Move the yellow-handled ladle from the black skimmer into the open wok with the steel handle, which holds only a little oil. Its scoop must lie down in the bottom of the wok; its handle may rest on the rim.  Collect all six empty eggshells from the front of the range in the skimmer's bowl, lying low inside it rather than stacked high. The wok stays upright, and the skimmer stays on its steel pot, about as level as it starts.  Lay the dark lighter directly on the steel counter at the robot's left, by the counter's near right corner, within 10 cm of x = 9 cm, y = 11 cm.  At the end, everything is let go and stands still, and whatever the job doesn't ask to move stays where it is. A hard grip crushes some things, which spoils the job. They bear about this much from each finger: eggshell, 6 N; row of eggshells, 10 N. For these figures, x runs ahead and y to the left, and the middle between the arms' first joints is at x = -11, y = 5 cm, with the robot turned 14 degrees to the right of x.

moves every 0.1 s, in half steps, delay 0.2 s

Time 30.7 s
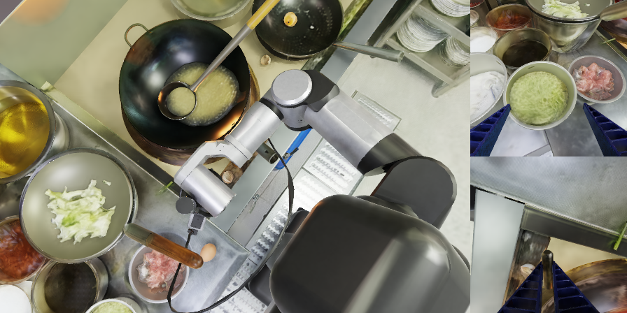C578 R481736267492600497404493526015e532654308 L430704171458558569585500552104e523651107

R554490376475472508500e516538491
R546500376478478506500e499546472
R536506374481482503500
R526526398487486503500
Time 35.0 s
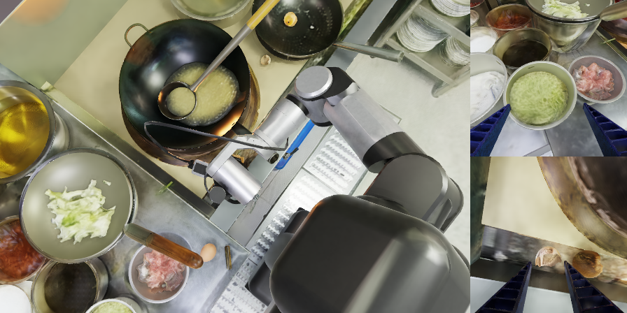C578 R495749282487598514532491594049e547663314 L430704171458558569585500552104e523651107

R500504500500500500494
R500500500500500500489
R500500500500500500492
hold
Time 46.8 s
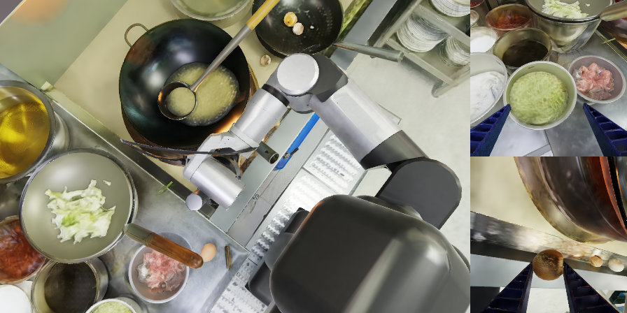C578 R497728290505597524525475594042e536643315 L430704171458558569585500552104e523651107

R497394555441542530500
R513406573439538534500
R544436600448540535500
R561458614456540535500
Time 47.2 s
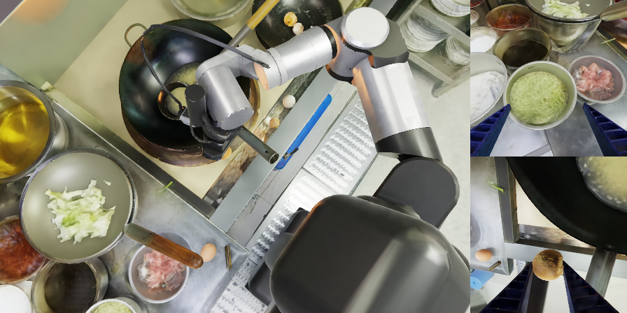C578 R493705295486597481552524582042e560632327 L430704171458558569585500552104e523651107

R584486615473538526500e653476481
R592502616489538520500e624462469
R600510604508536509500
R610516603521536497500
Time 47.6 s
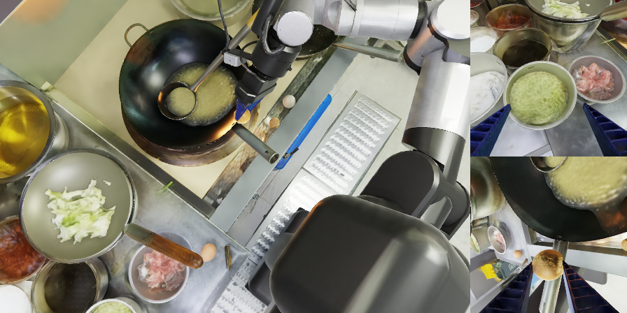C578 R506697317456582463561557556042e593625327 L430704171458558569585500552104e523651107

R605524594532532488500
R603534601538534480500
R585542604535528480500
R570550614531526481500
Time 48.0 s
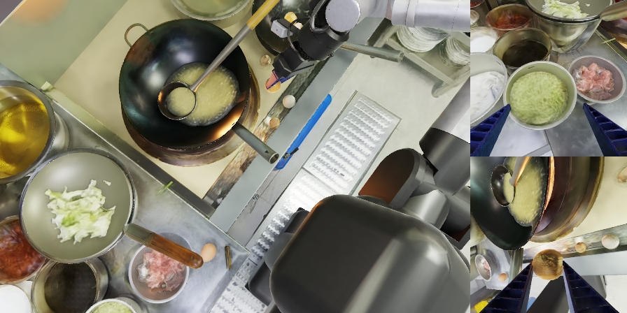C578 R527700340451587492575546547042e607607319 L430704171458558569585500552104e523651107

R550554618525524486500
R541556623521520490500
R535564623518518493500
R532568626518516493500
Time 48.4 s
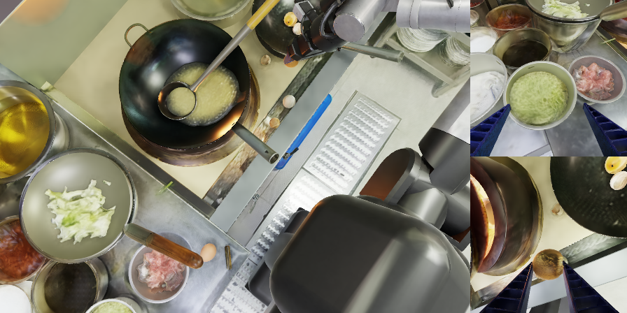C578 R541711365464591520588526541042e607609319 L430704171458558569585500552104e523651107

R528574618516510494500e484628519
R530582614516506497500e472630511
R530590590513502500500
R527590571514494501500
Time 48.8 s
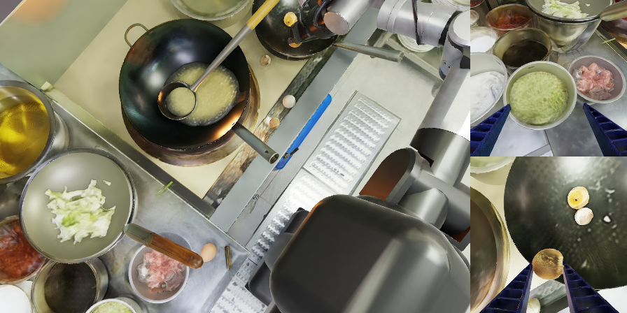C578 R547726390471589534592516537042e605632324 L430704171458558569585500552104e523651107

R523568541511492501514
R520544520506496500512
R508516512501498502506
R503504503
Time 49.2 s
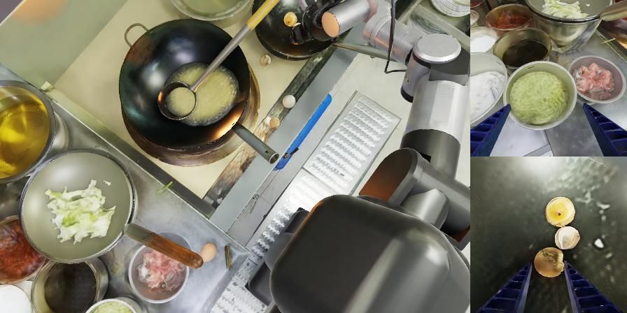C578 R552742402469586540589513543051e599649323 L430704171458558569585500552104e523651107

R500496503
hold
hold
hold
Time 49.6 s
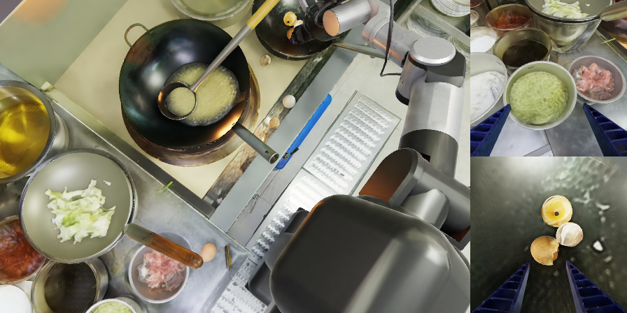C578 R552744402468586540589513543054e598651323 L430704171458558569585500552104e523651107

R506490498503500500500
R509482495
R510456478502494499500
R511434461497490497500
R498422428495482491500
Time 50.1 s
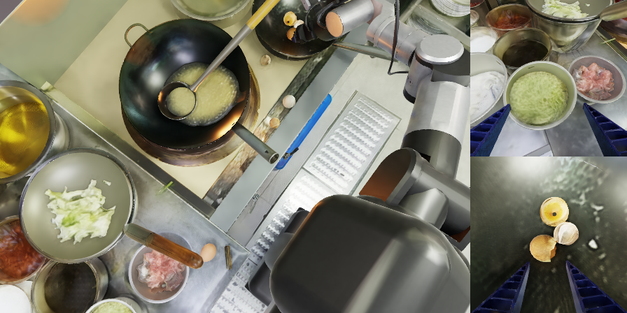C578 R554740401468586541589513543054e601647323 L430704171458558569585500552104e523651107

R485422397492474488500
R469450373491466487494
R465480361490466485494
R461518354490466488494
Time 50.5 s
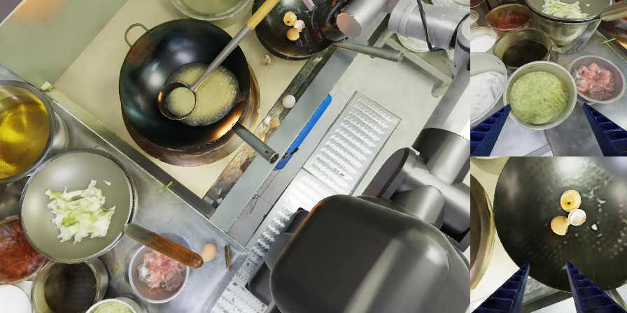C578 R553724386468589533583509555052e609627322 L430704171458558569585500552104e523651107

R460540360492468491500
R461550357489470496500
R455546359490472501500
R459544364491476502500e516560497
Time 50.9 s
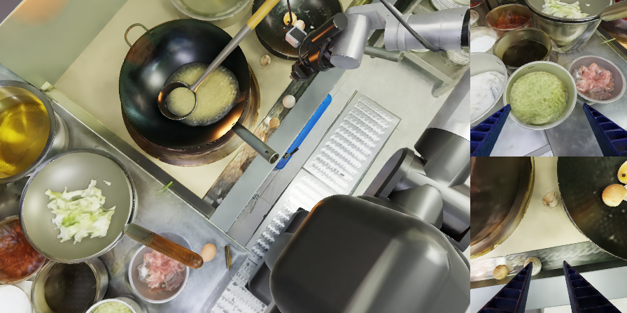C578 R545728358469593521569507572046e610620321 L430704171458558569585500552104e523651107

R460542365491478505500e518574493
R473532407495488504500
R486524444498494501500
R495512476
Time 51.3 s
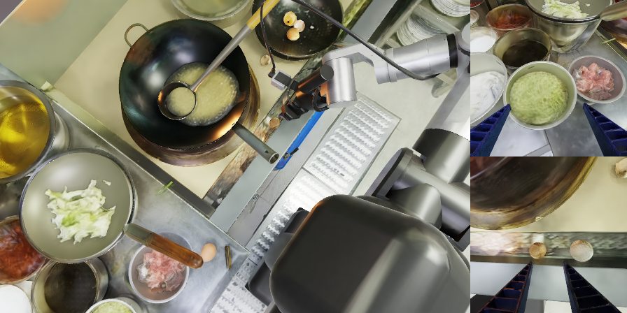C578 R537737332465593511556511582045e612631320 L430704171458558569585500552104e523651107

R498504489
hold
hold
R497510500497500500500
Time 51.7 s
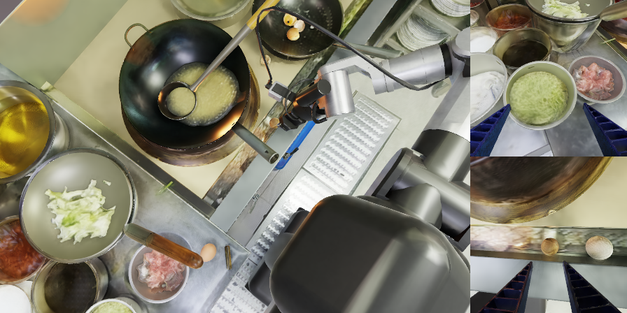C578 R536739327465593510554512583045e612636320 L430704171458558569585500552104e523651107

R495518504496500498500
R492534509496502495500
R488544510496500495500
R487546506
R487542506
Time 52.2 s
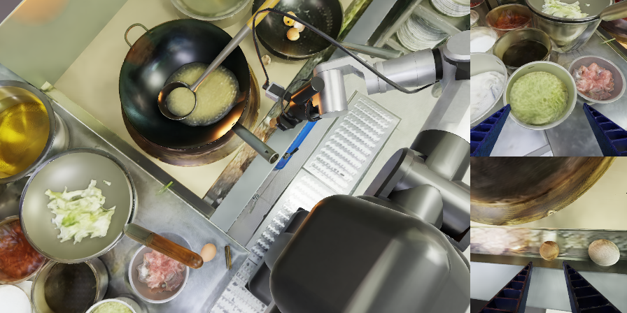C578 R534744328466594508554513583045e611641320 L430704171458558569585500552104e523651107

R491530502
R494520502
R497510503500500500494
R501502502500500500494
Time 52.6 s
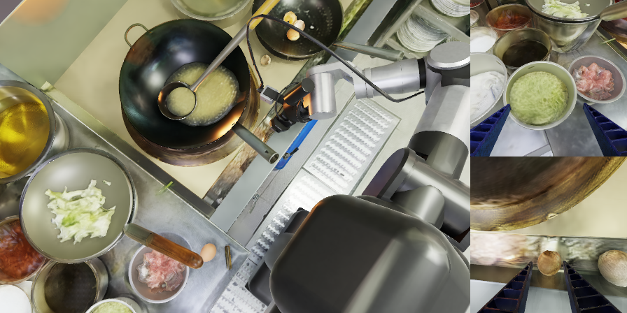C578 R532751328467594507554513583045e608649319 L430704171458558569585500552104e523651107

R501500502500500500489
R500500500500500500491
R500500500500500500495
hold
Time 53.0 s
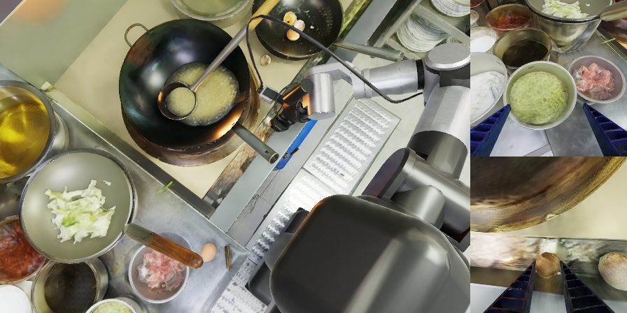C578 R532752329467594507554513583035e608650319 L430704171458558569585500552104e523651107

hold
R500490503
R500482506503502503500
R495456507502502506500
R493436504500500506500
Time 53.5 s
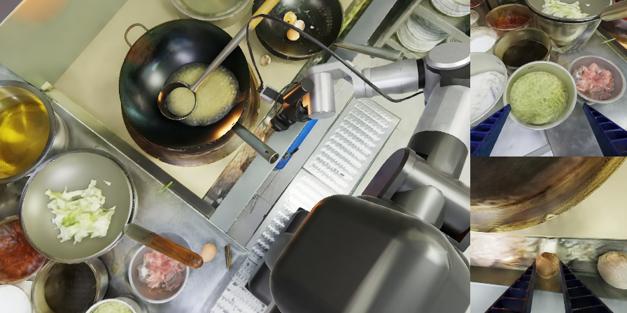C578 R532751329466594507555513583034e608649319 L430704171458558569585500552104e523651107

R488442505
R492462499
R496482498
R497494500
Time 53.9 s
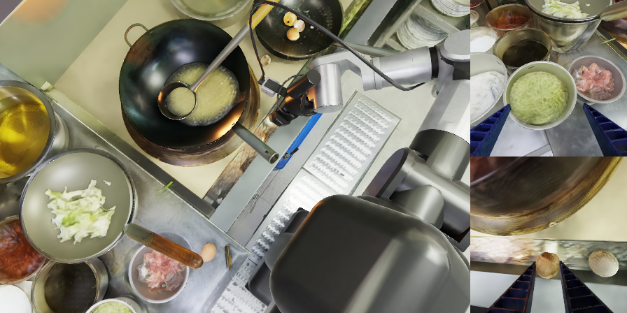C578 R531740330464593508555515582034e610641320 L430704171458558569585500552104e523651107

hold
hold
R509492513500502497500
R517484525
R535470568512506495500
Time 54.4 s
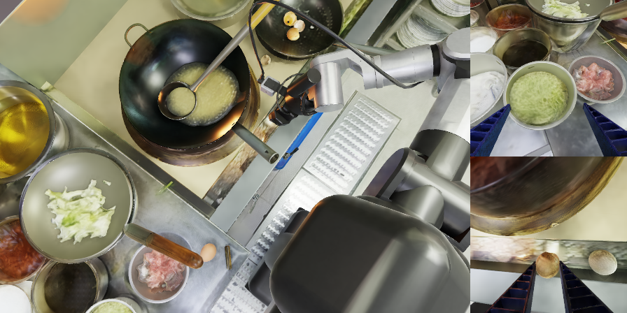C578 R530739330464593507555515582034e610638321 L430704171458558569585500552104e523651107

R553462597519508491500
R559456613521508490500
R558454619522508492500
R559452623523510493500
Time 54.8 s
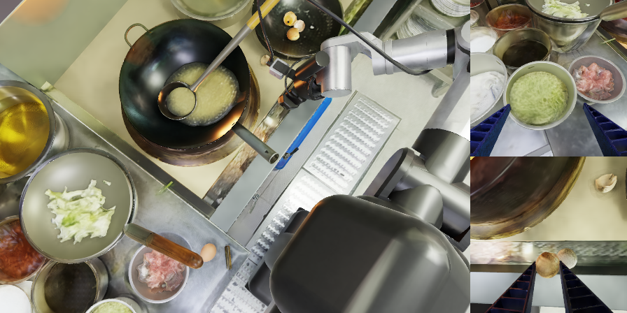C578 R538732345469593517559505581034e610628321 L430704171458558569585500552104e523651107

R562454621522510494500
R562466624520508496500
R560476628519508497500
R555504627517506498500
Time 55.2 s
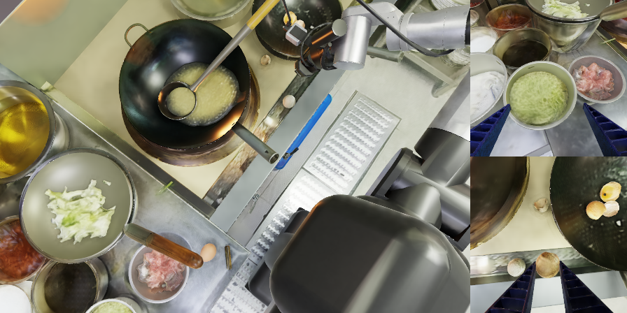C578 R550723370474591533563490577034e609617320 L430704171458558569585500552104e523651107

R546526629517502498500
R540550619516500500500
R536564615514502498500e473632505
R532576592510504496500e453622504
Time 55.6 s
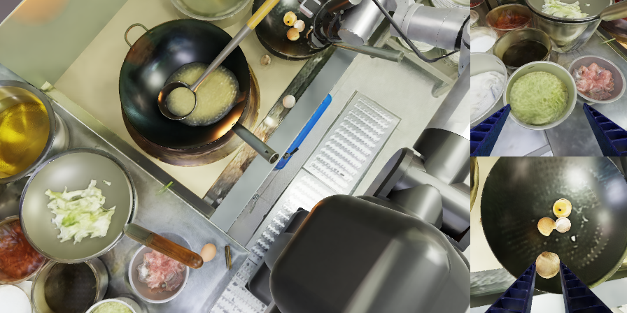C578 R561725396476586544563479575034e609629321 L430704171458558569585500552104e523651107

R522572574510506499500
R516550549507504499512
R512532526504504499512
R505510515503502500507
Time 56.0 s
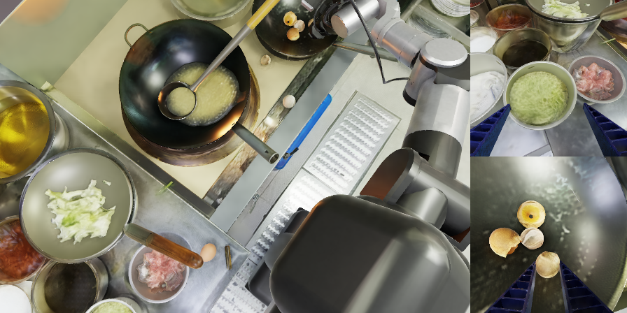C578 R566740413478583551563472573036e601651322 L430704171458558569585500552104e523651107

R503506503
hold
hold
hold
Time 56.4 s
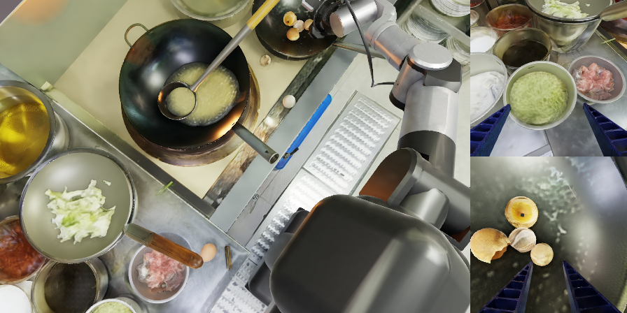C578 R567743416478582552563471572045e597655322 L430704171458558569585500552104e523651107

hold
R498490494
R497480487
R495456470497500497500
R493440453493500495500
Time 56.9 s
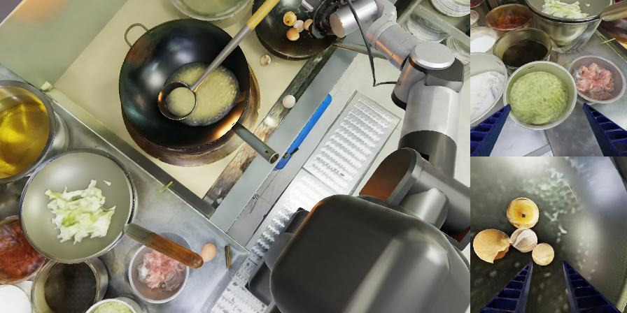C578 R567741415478582553564471571045e599653322 L430704171458558569585500552104e523651107

R481428426490496495500
R474424403487498498500
R466444384486498499507
R462468371486498499507
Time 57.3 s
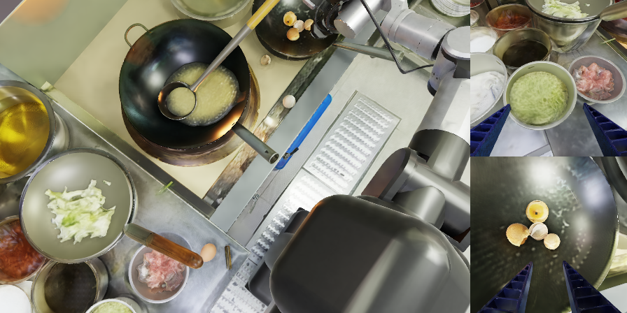C578 R565728403481585548565474571045e608638321 L430704171458558569585500552104e523651107

R464502364486496502500
R469524366487494503500
R474548366485492505500e506488495
R474556369487492506500e519524494
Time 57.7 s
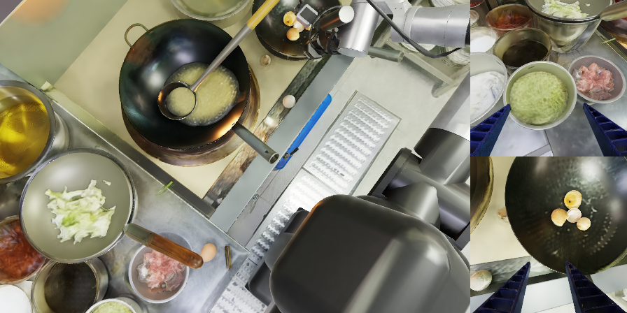C578 R557722379479589541566482573052e611619320 L430704171458558569585500552104e523651107

R471558375484492509500
R466554381482488510500
R476542417487492509500
R482528449491496508500
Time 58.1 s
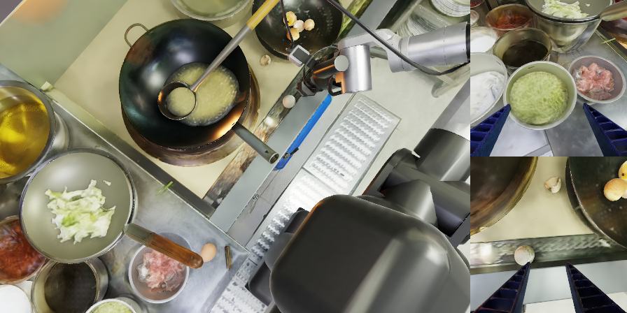C578 R551733353472591530562493578052e614622318 L430704171458558569585500552104e523651107

R490514479
R496504490
hold
hold
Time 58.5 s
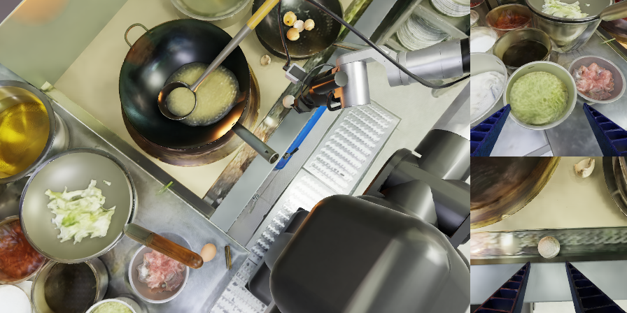C578 R548738344467591525560500580052e617628317 L430704171458558569585500552104e523651107

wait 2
R500508503499500498500
R500518506497500497500
R494534511496500495500
R489546512496500495500
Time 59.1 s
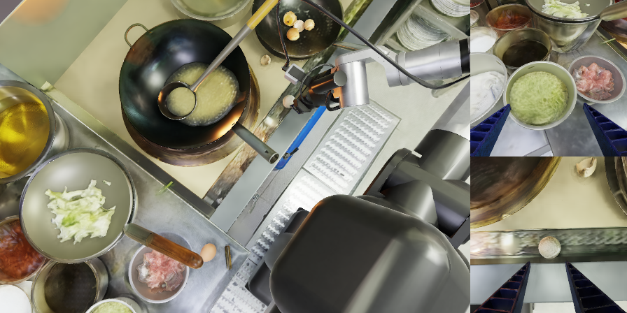C578 R548739344468592524560500580052e616631317 L430704171458558569585500552104e523651107

R485548513
R486546512
R492532509
R495520507
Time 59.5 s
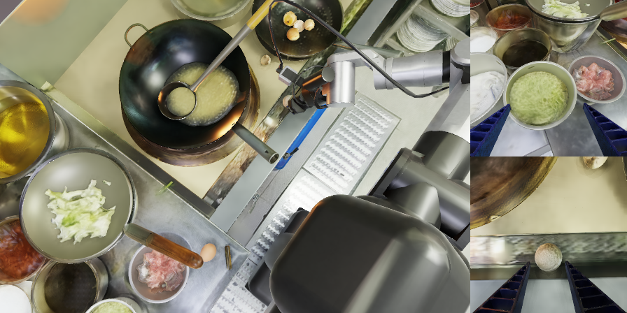C578 R545748346470593522559500580052e615641317 L430704171458558569585500552104e523651107

R498508504502500499494
R500502500502500499494
R497502497499500498489
R497502497497500500492
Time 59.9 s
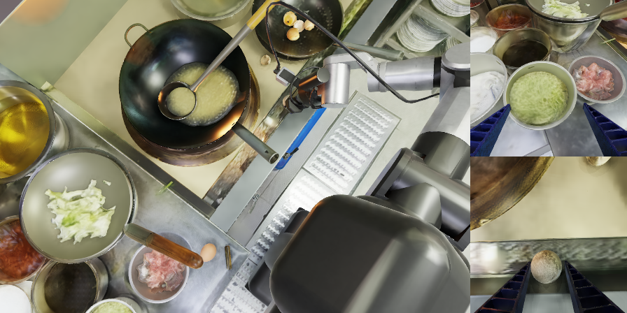C578 R545751348470593523560499580048e614646317 L430704171458558569585500552104e523651107

hold
hold
hold
hold
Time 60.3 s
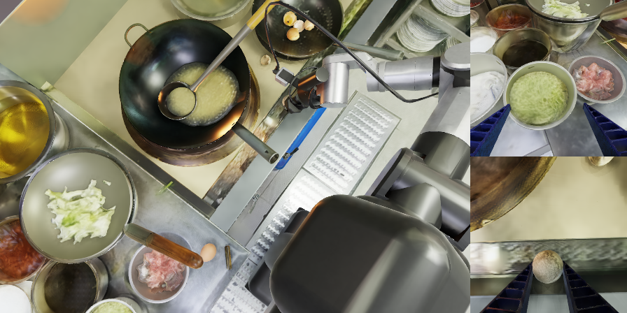C578 R544751347470593522560500580041e613646317 L430704171458558569585500552104e523651107

R501492502501500502500
R500482503
R493456504
R487434506
R488442508501496502500
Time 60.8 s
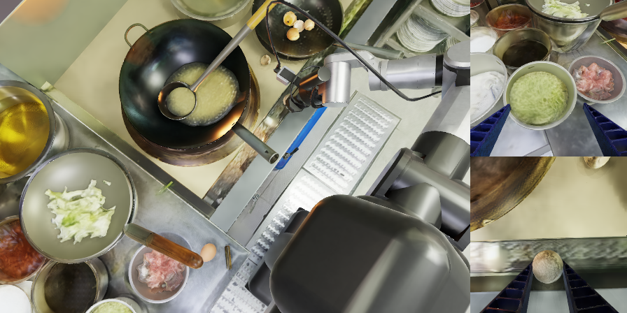C578 R545749348470593522560500580041e614643317 L430704171458558569585500552104e523651107

R494460502
R497482497
R496494498
hold
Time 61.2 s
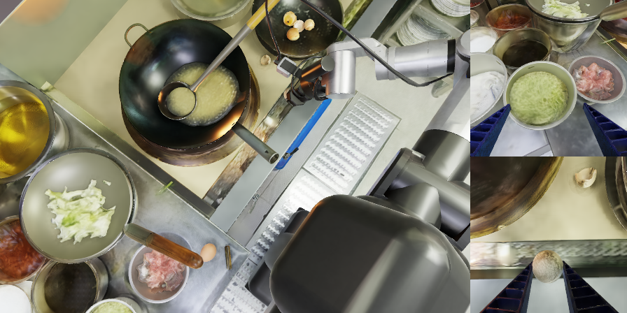C578 R543739349470593522559500581041e614635319 L430704171458558569585500552104e523651107

R497498500
R496498498
R496498498
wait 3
R506490513497504497500
R514478528496508495500
R531454566500520494500
R543440587502532493500
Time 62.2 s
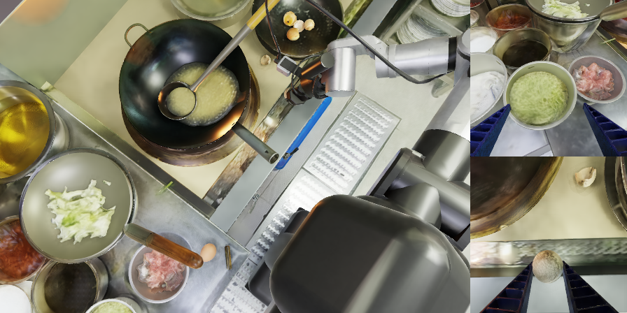C578 R544737349471593521560501580041e613632319 L430704171458558569585500552104e523651107

R540436608507530496500
R533438614510524502500
R527462622512516508500
R522488624513508512500
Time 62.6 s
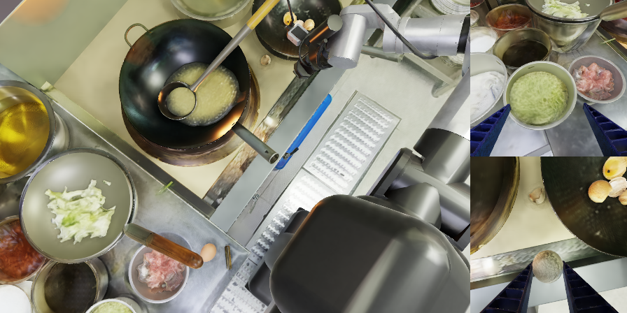C578 R551726367478594527574498567041e611625320 L430704171458558569585500552104e523651107

R522530608512506514500
R521556604512504514500
R522582571506502510500
R520584551504506507500
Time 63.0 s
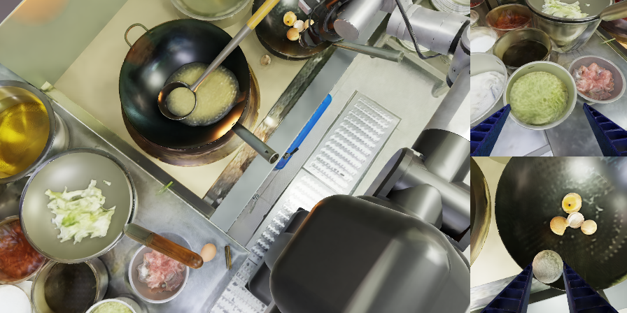C578 R555727391471589537577499564041e610634321 L430704171458558569585500552104e523651107

R514562525503504503512
R508534512501504502512
R504512507500502500507
R503504503
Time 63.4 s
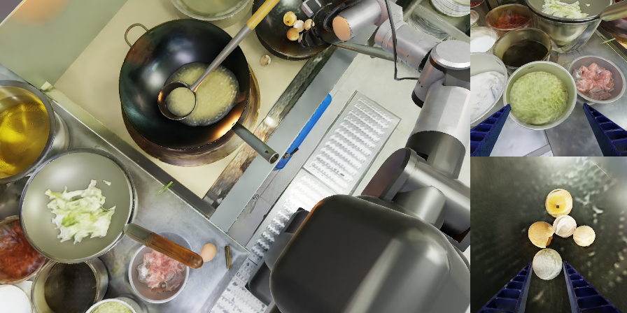C578 R558741399468586540578500562049e606650320 L430704171458558569585500552104e523651107

hold
hold
hold
R505494496502500499500
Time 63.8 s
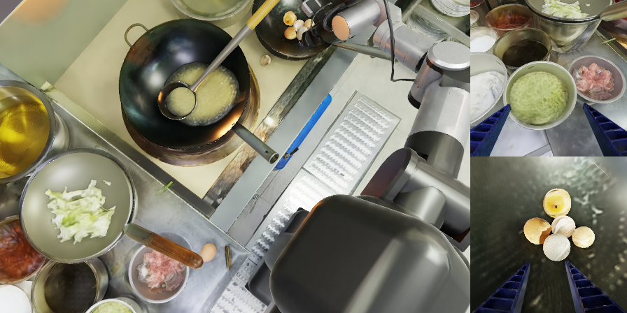C578 R558742400468586540579500562053e605651320 L430704171458558569585500552104e523651107

R508488493503502497500
R506474489503508492500
R503464485504514489500
R491458481504516489500
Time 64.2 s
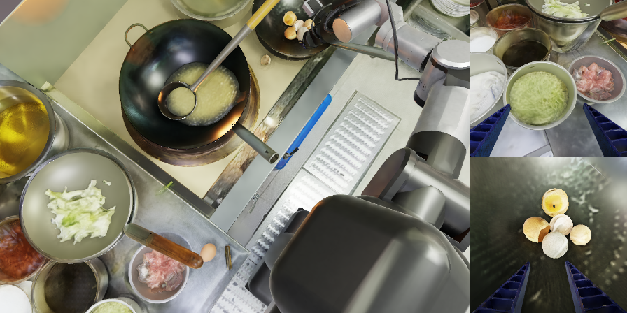C578 R560740399471586542580498559053e607648320 L430704171458558569585500552104e523651107

R489462475504518489500
R475460471508522491500
R470460468510526494500
R456462456511528498494
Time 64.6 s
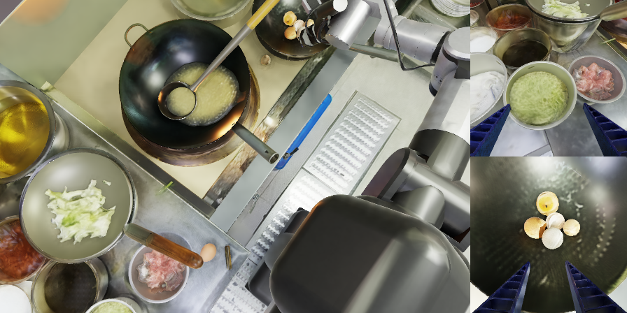C578 R559732396485586548588490545053e608640321 L430704171458558569585500552104e523651107

R451466447514530501494
R437484427518524508494
R431500414523520514500
R428530417523508517500
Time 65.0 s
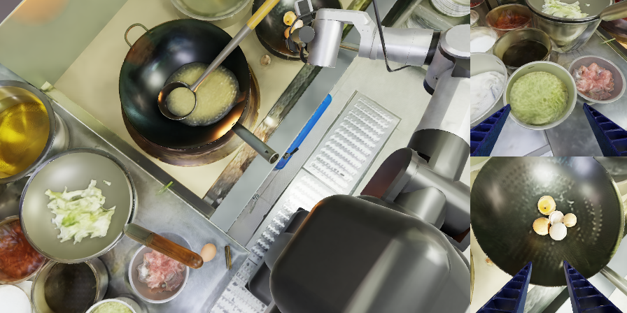C578 R551724387499581559597486522047e606642322 L430704171458558569585500552104e523651107

R426552429524498519500
R436570460524492522500
R442580484522486523500
R469564503516488515500
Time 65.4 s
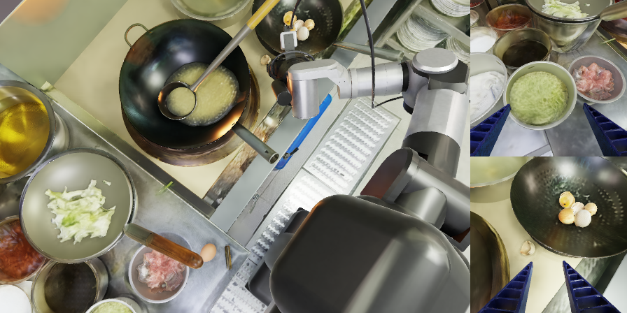C578 R536730374491566574599496515045e602657319 L430704171458558569585500552104e523651107

R484546506508490509500
R495518510505494506500
R503508500e505508490
hold
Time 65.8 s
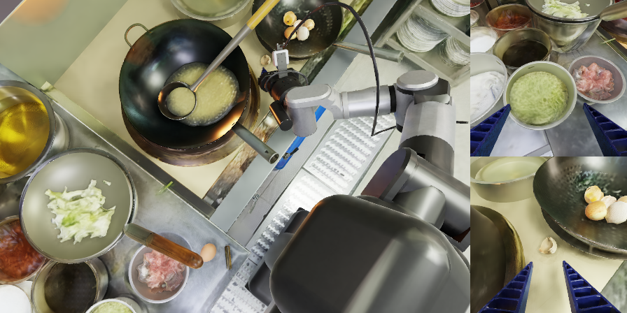C578 R528741374478556580597506523045e602668313 L430704171458558569585500552104e523651107

hold
hold
hold
R495508510502498499500
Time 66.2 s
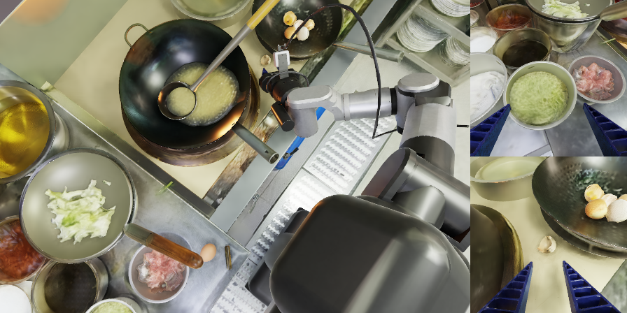C578 R529741374477556580597506524045e602669312 L430704171458558569585500552104e523651107

R493516519505494496500
R489528539505494496500
R486538554503496495500
R490528546
R495518531
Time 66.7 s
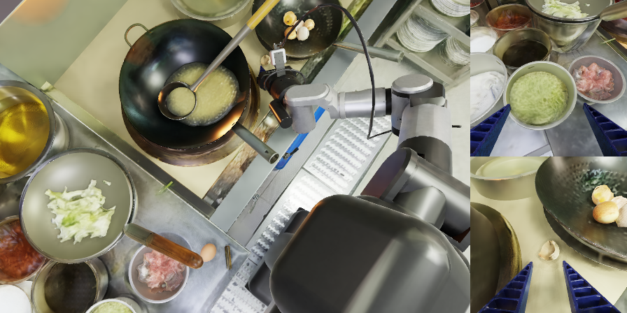C578 R526746379475555580596504528045e599670312 L430704171458558569585500552104e523651107

R499510514500500500494
R501502504500500500494
R500500500500500500489
R500500500500500500492
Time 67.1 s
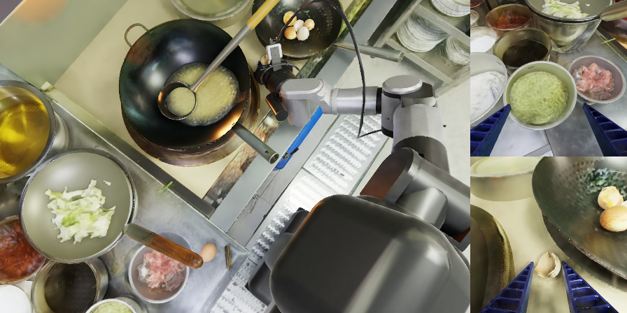C578 R525749385475555580596502528041e595672312 L430704171458558569585500552104e523651107

hold
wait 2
R505496493
R508492488
R512478471
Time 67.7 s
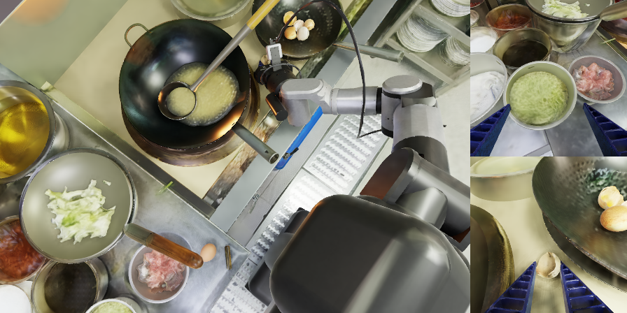C578 R525749385475555580596502528034e596672312 L430704171458558569585500552104e523651107

R514466458
R514462446
R514462443
R513464444
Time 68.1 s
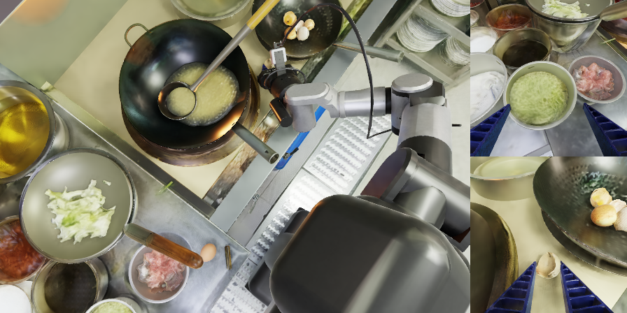C578 R528744378476555580596502528034e601669312 L430704171458558569585500552104e523651107

R515466447
R511476461
R506484474e513502491
R502490490e506506492
